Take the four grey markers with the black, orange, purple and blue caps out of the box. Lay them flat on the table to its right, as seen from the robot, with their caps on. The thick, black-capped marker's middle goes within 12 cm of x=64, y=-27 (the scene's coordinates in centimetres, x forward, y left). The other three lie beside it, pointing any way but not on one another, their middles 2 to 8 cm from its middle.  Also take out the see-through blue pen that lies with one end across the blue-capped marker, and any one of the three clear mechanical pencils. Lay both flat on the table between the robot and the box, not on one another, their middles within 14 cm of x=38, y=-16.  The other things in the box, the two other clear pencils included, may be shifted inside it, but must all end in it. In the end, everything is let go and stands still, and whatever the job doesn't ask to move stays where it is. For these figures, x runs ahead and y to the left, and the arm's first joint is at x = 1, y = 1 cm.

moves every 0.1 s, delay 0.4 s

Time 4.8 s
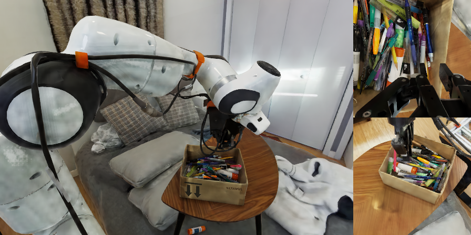C527 R540610398479591534506466594020e452523316

R491521505
R493517504
R493517504
R493516503
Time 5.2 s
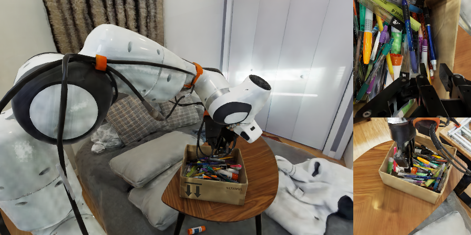C527 R538620402478591534508467594020e454523319

R493515502
R493514502
R493513502
R493512502
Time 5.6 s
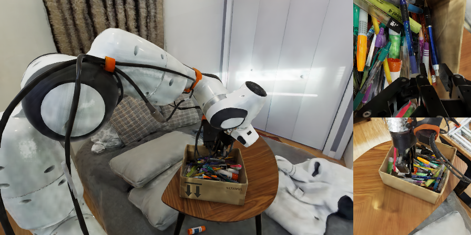C527 R537625404478591534509467594020e455524321

R494511501
R494508500
R495506499
R495504498
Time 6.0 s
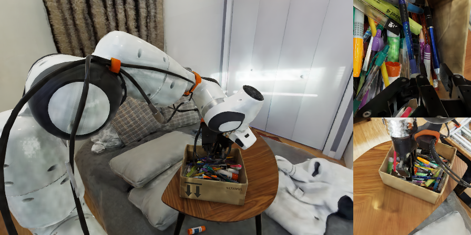C527 R536628405478591534509467594020e456524322

R496504498
R496504498
R496504498
R496503498
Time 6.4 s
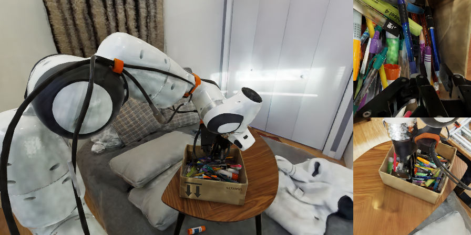C527 R536629406478592534510467594020e457524323

R497501498
R498499497
R499497497
R499497497
R499497498
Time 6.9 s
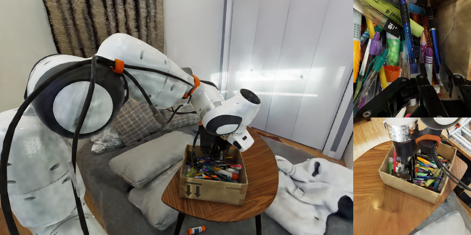C527 R535631406479592534508467594020e456524323

R498498499
hold
hold
hold
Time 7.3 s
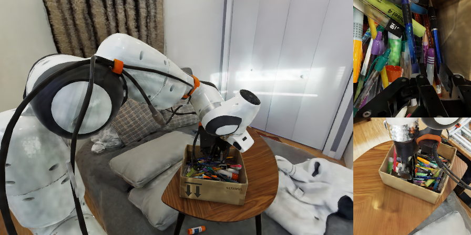C527 R535631406479592534507467594020e456524322

hold
hold
R500504503
R498509504499499500500
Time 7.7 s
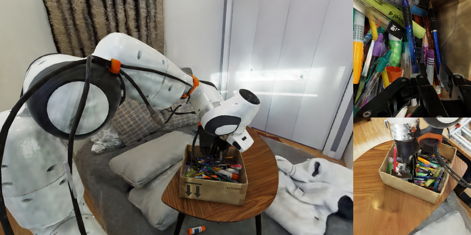C527 R534630406479591535507466594020e455524322

R498510505
R499511505
R501510505
R502509504
R503509503
R503509503
R503508502499500500480
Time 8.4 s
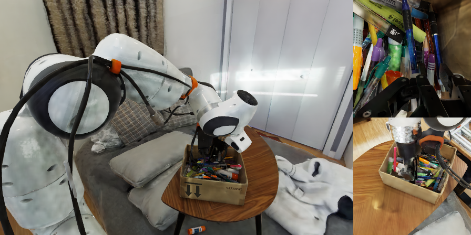C527 R533632406479592534507466594020e455524322

R503508502499499500480
R503508502499499500483
R503507503500499500491
R503507503500500500491
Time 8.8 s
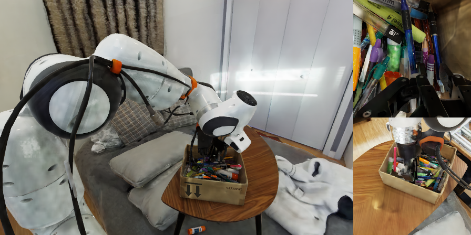C527 R533632406479592534507466594018e455524322

R503507503500500500491
R503507503
R503506503
R503506503
R503506503
R501493500
R500480498
R498469495498499498491
R497457493496499496491
R495451490491499491491
R493451489486499487491
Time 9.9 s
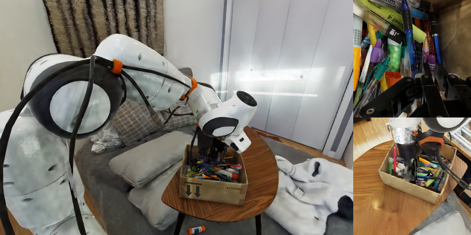C527 R533632406479592534507466594010e455524322

R491454489483500484491
R491457488482500483491
R493469489486501488491
R496479489491502494491
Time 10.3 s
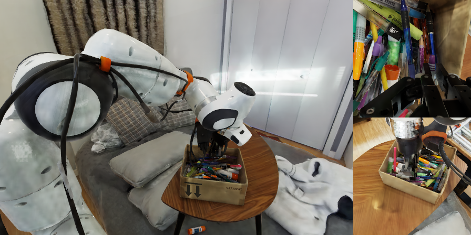C527 R534625405484594531503469595010e452523319

R500487489495502498491
R502491489496503499491
R502492490496503499491
R502492490496503499491
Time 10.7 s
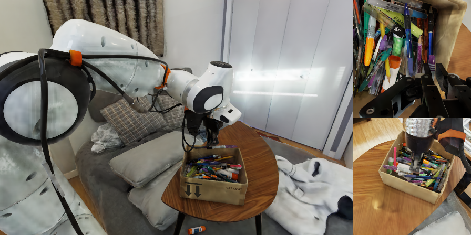C527 R531615405498598518497482598010e446522315

R502492492497502499491
R501492495
R500495497
R500498499
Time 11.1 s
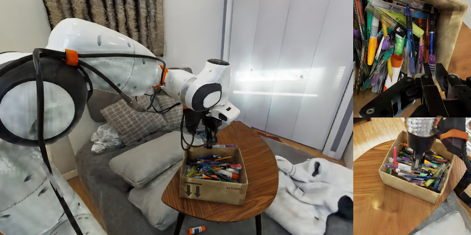C527 R531614404499599516498484599010e445522314

hold
hold
hold
hold
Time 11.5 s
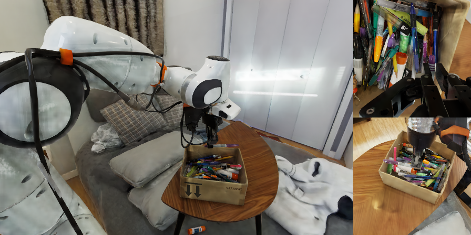C527 R531612402500599514499486599010e444522314

hold
hold
hold
hold
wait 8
